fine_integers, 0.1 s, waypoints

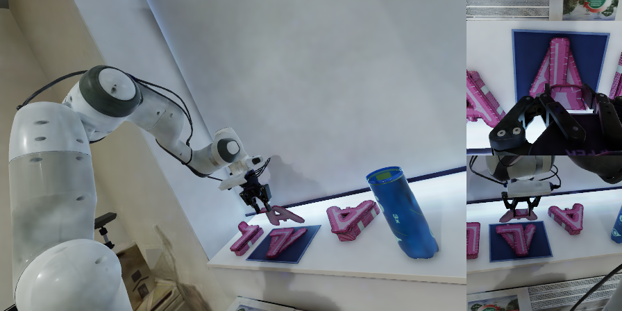R 569 180 161, 0 0 -100, -12 99 0, 51. Camera 39 -464 421, 63 78 -2, 69 -57 -45
56936,18018,16066,1961,-31305,58,5102

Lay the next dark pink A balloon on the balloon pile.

56049,18693,14593,2849,-31260,45,1017
